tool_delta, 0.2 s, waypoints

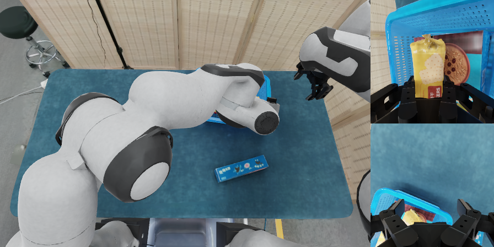R 439 627 406, 0 100 0, 27 0 -96, 85. L 253 749 423, 8 76 65, -11 65 -75, 33. Camera 866, 1 92 39, 100 -1 0

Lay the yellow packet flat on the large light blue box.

R500500500500500500499 L510498509504503500482
